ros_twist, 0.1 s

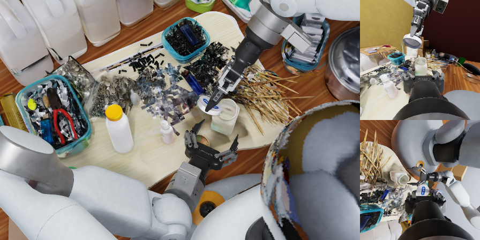R 363 -84 199, -23 69 -69, -55 49 68, 56. L 340 -107 75, 57 -73 -38, -79 -62 0, 87. Camera -34 177 1230, 35 -16 -92, -43 -90 0

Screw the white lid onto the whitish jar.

right_twist: {linear: {x: 0.016, y: -0.040, z: -0.039}, angular: {x: -0.59, y: -0.36, z: 0.32}}
right_gripper: {position: 0.016}
left_twist: {linear: {x: 0.002, y: 0.007, z: -0.004}, angular: {x: 0.00, y: 0.00, z: 0.00}}
left_gripper: {position: 0.087}
